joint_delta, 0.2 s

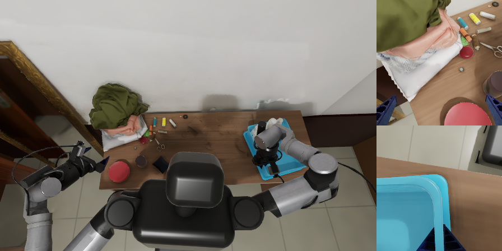R joints 76 -128 -63 -112 -100 73 111, 245 -400 42, -31 -19 -93, -27 96 -10, 6. L joints 66 50 69 -130 126 53 137, 237 415 204, 74 -32 -59, -38 -92 1, 103. Camera -43 -9 1136, 43 1 -90, 4 -100 1

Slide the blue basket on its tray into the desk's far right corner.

R498477491528476492526494
